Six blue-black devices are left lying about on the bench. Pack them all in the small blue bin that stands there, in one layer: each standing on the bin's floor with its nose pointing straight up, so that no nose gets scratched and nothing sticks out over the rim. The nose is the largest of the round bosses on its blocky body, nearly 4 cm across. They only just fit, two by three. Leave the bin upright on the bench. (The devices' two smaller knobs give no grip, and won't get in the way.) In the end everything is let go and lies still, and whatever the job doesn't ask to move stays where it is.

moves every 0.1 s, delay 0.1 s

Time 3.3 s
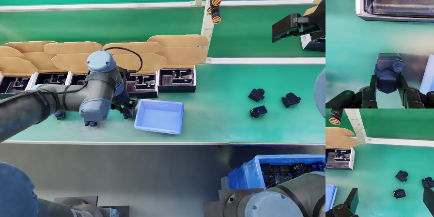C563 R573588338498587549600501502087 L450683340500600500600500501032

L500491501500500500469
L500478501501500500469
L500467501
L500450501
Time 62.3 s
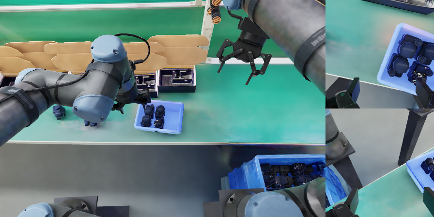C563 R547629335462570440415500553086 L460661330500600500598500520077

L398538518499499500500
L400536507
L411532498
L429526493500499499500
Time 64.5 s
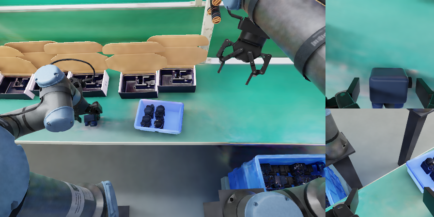C563 R547629335462570440415500553086 L410689334500600500598500522077

L501501500500500500460
L500498499500500500460
L500496500500500500460
L500495500500500500460
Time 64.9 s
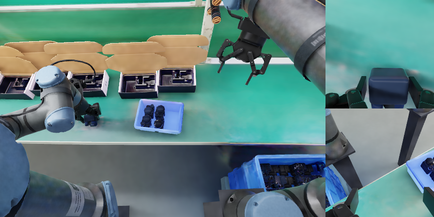C563 R547629335462570440415500553086 L410690334500600499598500522056

L500494501500500500460
L500492501501500500460
L500485501500499500460
L500479501
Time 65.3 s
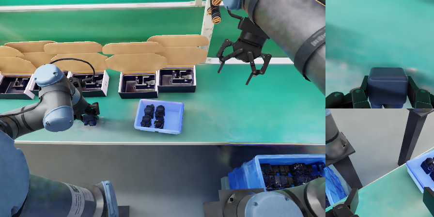C563 R547629335462570440415500553086 L410688334501600500598500522051

L505472500495493496490
L510469500491488492490
L523467500488484489490
L532468500489484489490
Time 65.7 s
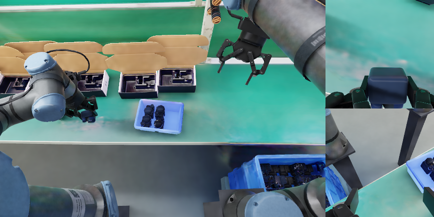C563 R547629335462570440415500553086 L413678334507599492595496531051

L543468500489485489490
L547468501489484489490
L549468501488484489490
L549468500488484489490
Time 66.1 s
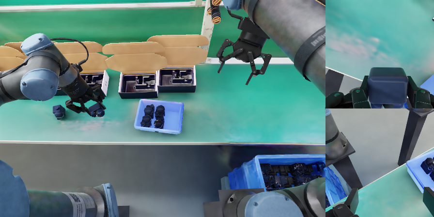C563 R547629335462570440415500553086 L428667334523595481586489551051

L549468500488485489490
L549468500488485489490
L549468500488484489490
L549468501488484489490
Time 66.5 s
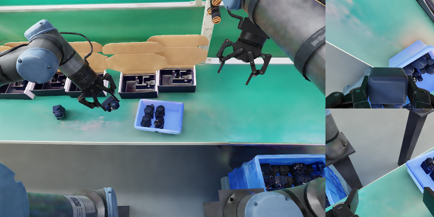C563 R547629335462570440415500553086 L445655334541587473572487568051

L549468501488484489490
L549468501488484488490
L549468500488484488490
L549468500488484489490
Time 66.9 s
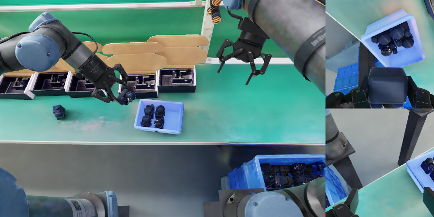C563 R547629335462570440415500553086 L463644334558576471555490583051

L547469501489485489490
L544470501489485489490
L535476501490487490490
L528481499491489492490
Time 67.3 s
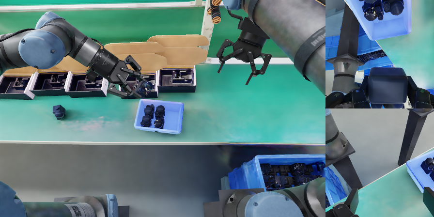C563 R547629335462570440415500553086 L479633334573563474537496593051

L515490499495494496490
L507495499498497499490
hold
hold
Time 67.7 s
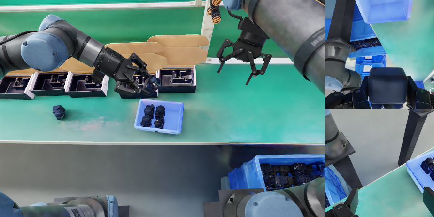C563 R547629335462570440415500553086 L485629334578557476529500596051

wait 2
R498501500501499500500
R494502501504499499500
R487505503508498498500
R480506505512497497500
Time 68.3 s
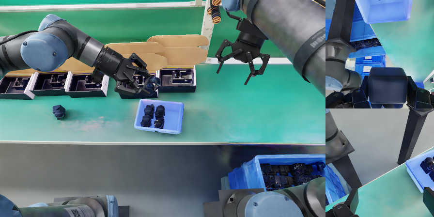C563 R546630336463572441415499553086 L485629334578558476529500596051

R473507506515496496500
R467506506518496497500
R462504506521496498500
R457501506523496500500
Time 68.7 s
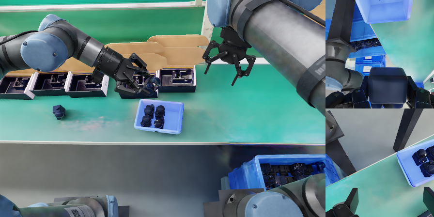C563 R536633338469584455413493548086 L485629334578558476529500596051

R453497505524497501500
R450492503524498503500
R449488500524499506500
R449484497523499508500
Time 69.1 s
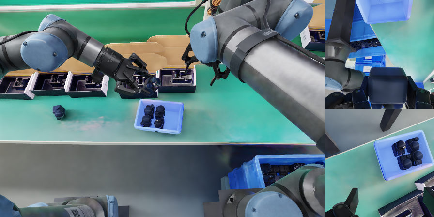C563 R519632340468593481411478541086 L485629334578558476529500596051

R452481493521499510500
R455478490519499511500
R461477487517500512500
R467478486514500512500
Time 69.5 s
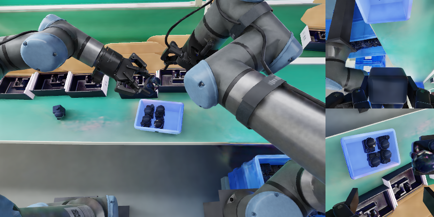C563 R502625338457590505415458531086 L485629334578558476529500596051

R474481486511500510500
R481485489507500508500
R488490493504500505500
R495495497502500503500
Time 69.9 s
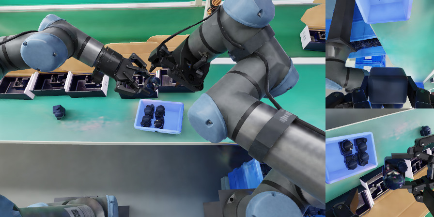C563 R493619334447583516421444525086 L485629334578558476529500596051

R499498499
hold
hold
hold
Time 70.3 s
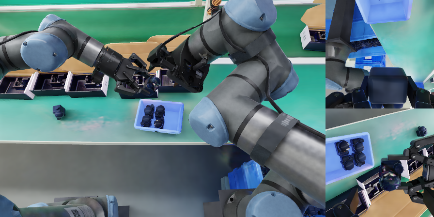C563 R492618334445582517422443524086 L485629334578558476529500596051

hold
R497502500500500500464
R495505501500500500465
R493508502500500500466
R493509502500499500483
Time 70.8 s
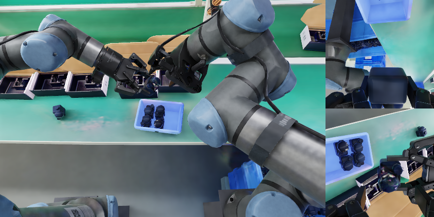C563 R491619334445582517422442524060 L485629334578558476529500596051

R493509502
R494509502
R495509501
R495508501
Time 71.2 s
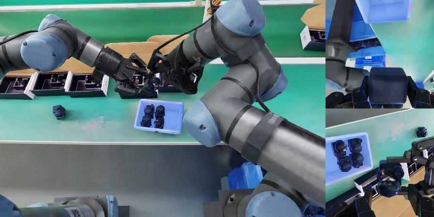C563 R489622334445582517422442523051 L485629334578558476529500596051

R496506501
R498504501
R500502500500501500460
R500501500500501500460
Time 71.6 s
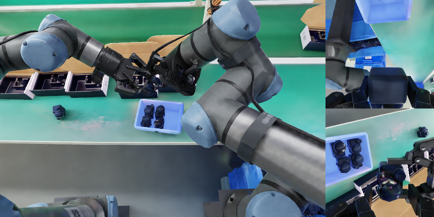C563 R487623335445582517422442524051 L485629334578558476529500596051

R500500500500500500460
R500500500500500500466
R500500500500500500468
R500500500500500500468
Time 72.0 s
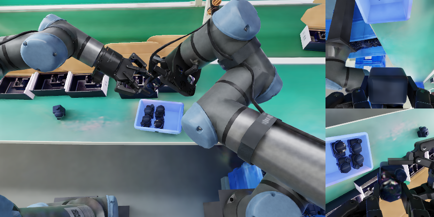C563 R488624335445582517422442524031 L485629334578558476529500596051

R500499500500500500468 L500500500500500500537
L499500500500500500537
R501498500 L498499500500500500537
R502497500 L496497501500500500529
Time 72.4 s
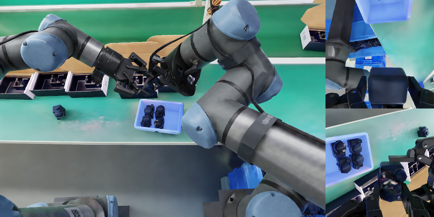C563 R488624335445582517422442524031 L485629334578558476529500596066

R505492499 L490493503500500500516
R507488498 L484488506
R508487498 L483488506
R507489498 L485489505
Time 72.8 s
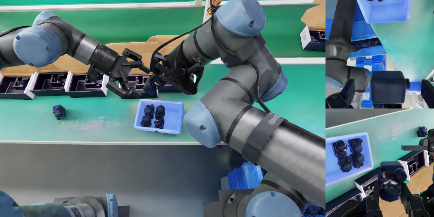C563 R489621334445582517422442524031 L481627335578557476529501596088

R505493499 L491494503
R502496499 L495496502
hold
hold
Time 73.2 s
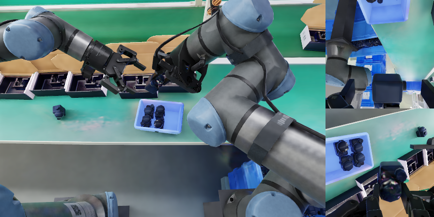C563 R491619334445582517422442524031 L478625336578557476529500596088

hold
R501514503499499495490
R504550510496498482490
R512593515492494467490
R522615513490491457490
R530606507490488458490
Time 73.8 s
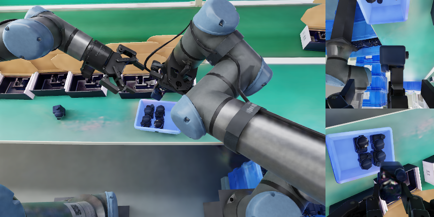C563 R494639337467594509409466523031 L478624336578558476529500596088

R525572502494490469490
R514533500497495485490
R503508500499499496490
hold
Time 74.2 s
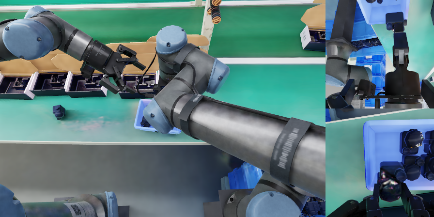C563 R501663338500600500401500515031 L478624336578558476529500596088

hold
hold
hold
L497503501501501500500
L490510504505503501500
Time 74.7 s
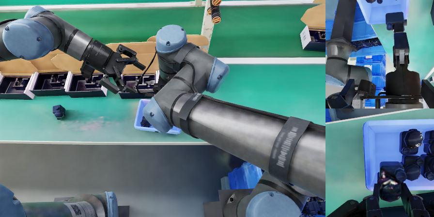C563 R501663338500600500401500515031 L478624336578558476529500596088

L478520509510505504500
L464531513515508506500
L452540516519511509500
L441547517522514511500
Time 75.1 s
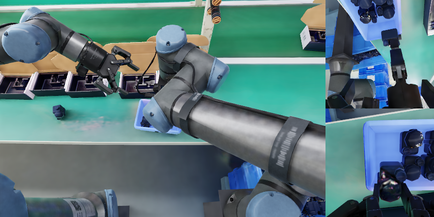C563 R501663338500600500401500515031 L469632339573565479537489592088

L431552518523516513500
L422554518523518515500
L415554516523519518500
L410552513522520520500
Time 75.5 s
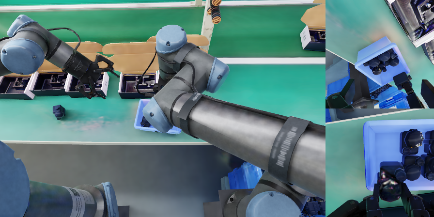C563 R501663338500600500401500515031 L443650346557581487558471576088

L406548509519521521500
L405544505515521521500
L407538499512520521500
L413532495509518521500
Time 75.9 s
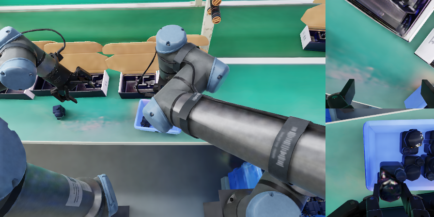C563 R501663338500600500401500515031 L409666350532595496582475551088

L421525491506517520500
L431520490503514517500
L443515489501512514500
L458511490500508510500
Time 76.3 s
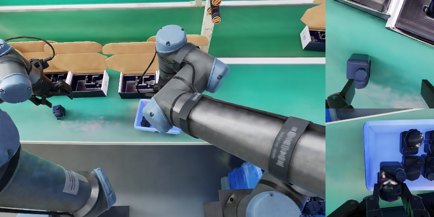C563 R501663338500600500401500515031 L381675348508600500595493532088

L475506493500505507500
L490504496500502503500
L498502499
L501502499
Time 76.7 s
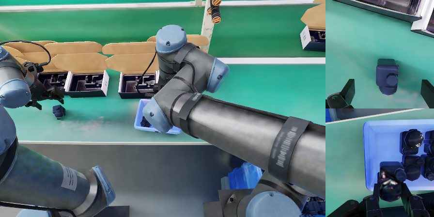C563 R501663338500600500401500515031 L372677346500600500597500526088

hold
hold
R500505499 L501506500500500499475
R500509499 L502510500500500499475
R500513499 L502514501500500499477
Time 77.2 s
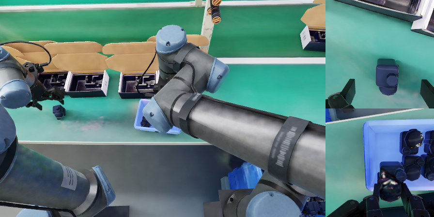C563 R501664338500600500401500515031 L372678346500600500597500526079

R500513499500499500490 L502514500500500500493
R500513499 L502514500
R500513499 L502513500
R500513500 L501513500
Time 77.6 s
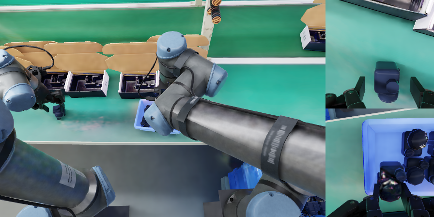C563 R501668338500600500401500514031 L373682346500600500597500526063

R500513499 L501514500
R500513499 L501512500
R500513499 L501510500
R500513500 L501506500
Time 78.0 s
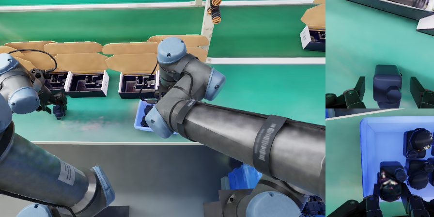C563 R501673338500600500401500514031 L373687346500600500597500526063

R500513500 L501504500
R500513500 L501501500500500500460
R500513499 L501499500500500500460
R500511499 L501497500500500500460
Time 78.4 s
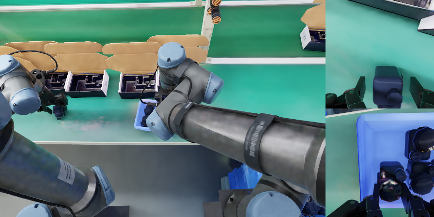C563 R501677338500600500401500514031 L373688346500600500597500526055

R500510499 L501495500500500500460
R500507500 L501494500500500500460
R500505500 L500493500500500500460
L500490501500501500460
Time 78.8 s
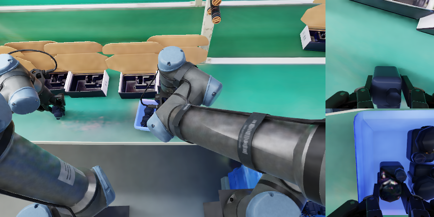C563 R501680338500600500401500514031 L373687345500600500597500526042

L500487501
R501500499500500500514 L500485501
R501499499500500500507 L501485500
R500494500500500500507 L501487500496498499490
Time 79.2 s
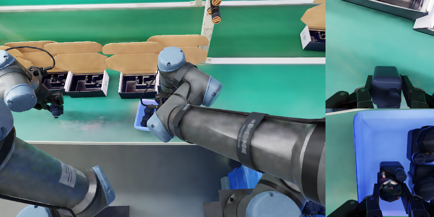C563 R501681338500600499401500514034 L373682345500600500597500525042

R500488500 L502489500491497497490
R499473501503498501500 L508483499488496495490
R500461501506496501500 L514476498488497495490
R492448499511492502500 L531468496488497495490
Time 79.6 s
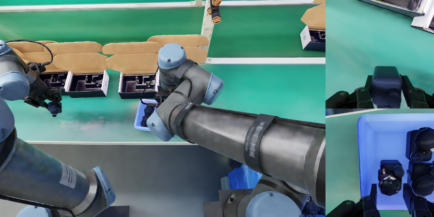C563 R501675338500600501401500513038 L374677345505599489596499528042

R485444497514490503500 L542465495488497496490
R476443495515488503513 L553463493488496495490
R474445494515488503513 L554463493489496496490
R467451493515488503512 L556463493488496495490
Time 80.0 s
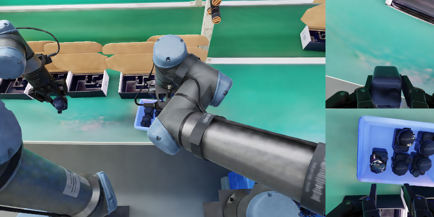C563 R495656337496598517400496500045 L389665343511596475594498533042

R463457492516488503500 L556463493488497495490
R459462491516489503500 L556463494488496495490
R459462490516489503500 L557464493488496495490
R459462490515489504500 L557464493488496496490
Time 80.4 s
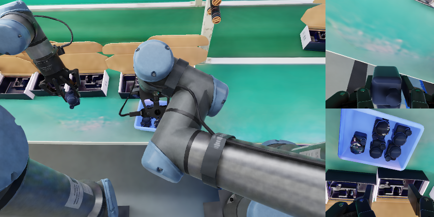C563 R482641334489593535401494485051 L409651340518590461593498538042

R460462491515488503500 L556463493488497495490
R460462491516488503500 L556463493488497495490
R460461490516488503500 L556464493488497495490
R461463490516488503500 L554466493488496495490
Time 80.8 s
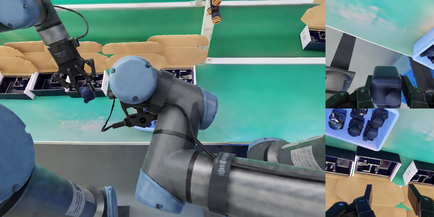C563 R468627331480584550405496469051 L429638337525582449591498542042

R463465491515488503500 L551468494488496495490
R470473493513490503500 L541474495490497496490
R476478495511492503500 L533479496492498497490
R488489497506496501500 L517489497496499498490
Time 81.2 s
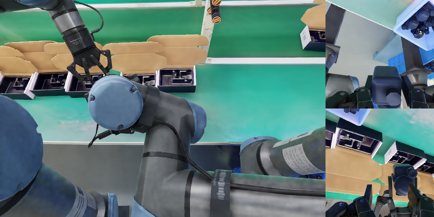C563 R455616328469573561410499456051 L446627335532573439589500546042

R495496499503498500500 L508496499
hold
hold
hold
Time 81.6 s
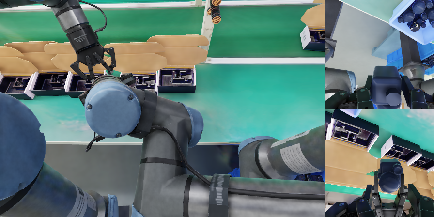C563 R453614327467571563412500453051 L449625334533571438589500546042

hold
R498503503
R496506506
R494509508
R495510508
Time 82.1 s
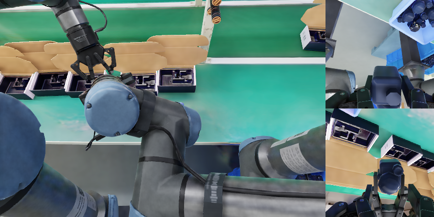C563 R452615329467571563412500453051 L449625334533571438589499546042

R497507505
R498505505
R498504504
R498504504
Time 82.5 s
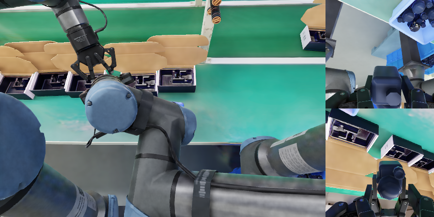C563 R451618331467571563412500453051 L449625334533571438589499546042

R499502502
R499500500500500500460
R500500500500500500460
R500500499500500500460
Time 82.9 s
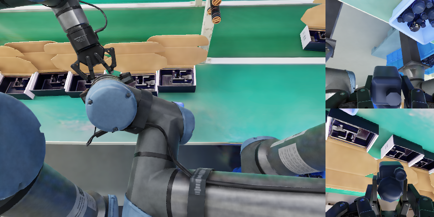C563 R451619332467571563412500453041 L449625334533571438589499546042

R500499500500500500466
R500499500500500500468
R500499500500500500468
R500499500500500500468 L500499500500500500540
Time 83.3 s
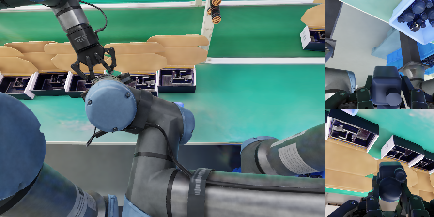C563 R451619331467571563412501453031 L449625334533571438589499546042

L500499500500500500540
R500498499 L499497502500500500540
R501497498 L498496503500500501538
R503492494 L495490508500500501525
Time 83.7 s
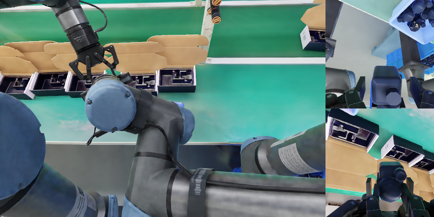C563 R451618331468571563412501453031 L449625334533571438589499546069

R505489491 L493486512500500500512
R505488491 L492484514
R504490492 L492486512
R502494496 L495491507
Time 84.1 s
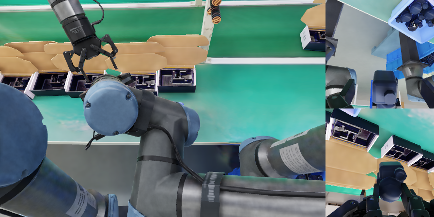C563 R452615328467571563412501453031 L448620338533571437589500547088

R501497498 L497496503
hold
hold
R504507502498502499490
R516526507492505497490
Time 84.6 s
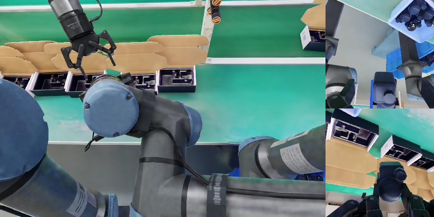C563 R453614328468571563411501454031 L447619339533571437589499547088

R535552512482511494490
R555575513474517492490
R570585508467523492490
R578585498464527492490
